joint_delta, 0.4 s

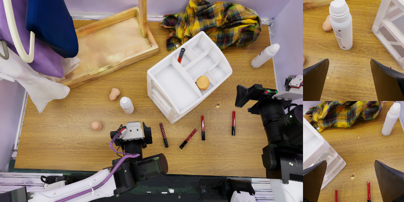R joints -7 55 48 -13 -5 6, 338 -326 247, 94 -3 -33, -7 -99 -12, 86. L joints -73 89 52 -29 -68 -65, 230 62 116, 93 13 -34, 14 -99 0, 76. Camera 146 -4 826, 24 0 -97, 2 -100 1

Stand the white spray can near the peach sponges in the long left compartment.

L562500441653500605499
